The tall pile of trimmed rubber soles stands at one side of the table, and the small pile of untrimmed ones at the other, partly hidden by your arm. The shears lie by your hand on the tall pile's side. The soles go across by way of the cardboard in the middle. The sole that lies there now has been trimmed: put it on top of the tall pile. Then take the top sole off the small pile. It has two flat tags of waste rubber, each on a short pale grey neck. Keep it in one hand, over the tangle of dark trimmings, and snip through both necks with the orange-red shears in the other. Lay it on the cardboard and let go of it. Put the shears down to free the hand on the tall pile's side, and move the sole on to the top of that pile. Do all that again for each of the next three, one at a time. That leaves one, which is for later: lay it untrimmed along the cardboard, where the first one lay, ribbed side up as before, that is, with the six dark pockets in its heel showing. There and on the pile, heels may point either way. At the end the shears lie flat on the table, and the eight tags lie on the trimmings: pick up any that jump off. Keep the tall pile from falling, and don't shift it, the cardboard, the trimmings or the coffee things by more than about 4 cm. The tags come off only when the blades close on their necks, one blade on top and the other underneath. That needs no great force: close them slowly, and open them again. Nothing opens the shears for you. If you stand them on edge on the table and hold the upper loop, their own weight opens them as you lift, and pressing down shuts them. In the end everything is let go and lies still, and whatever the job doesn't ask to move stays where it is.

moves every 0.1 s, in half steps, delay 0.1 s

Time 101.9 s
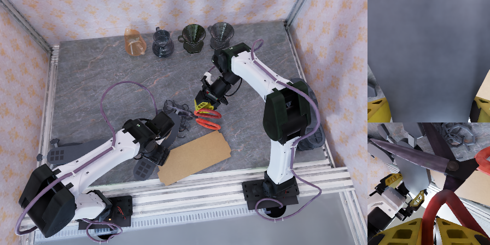C572 R508685322436560452575561476010 L468702287499600501589501454065

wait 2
R497500503501502507490 L498500501
R492500506504502515490 L498498501
R494502505507502520490 L497498503
R498500504508500522490 L495496504
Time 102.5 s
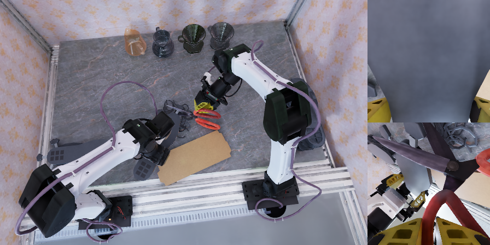C572 R508686322434558453574564476010 L468702287499600501589501454065

R501500502508500525490 L494494505
R503498500509500526490 L492494506
R506500498510500528490 L491494505
R507500496510498528490 L491494505
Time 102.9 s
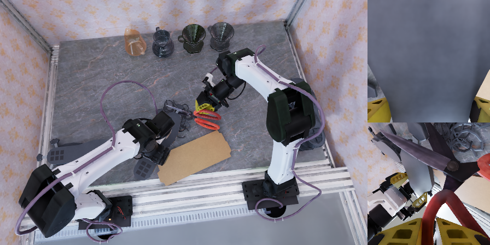C572 R509686322428553455566571477010 L468702288499600501589501454065

R507502496510498528490 L490494506
R507504496509496526490 L490494506
R507504496509496524490 L490494503
R507506496511496522490 L488496502
